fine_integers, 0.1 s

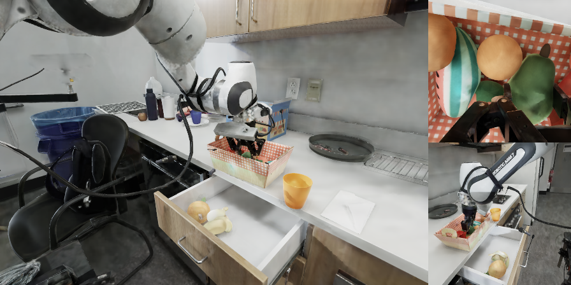R 734 88 246, 20 5 -98, -25 97 0, 47. Camera 163 -341 587, 64 68 -36, 72 -69 -2
73369,8770,24557,-3624,29130,382,4727

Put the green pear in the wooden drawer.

73242,8831,26054,-3622,29138,390,682
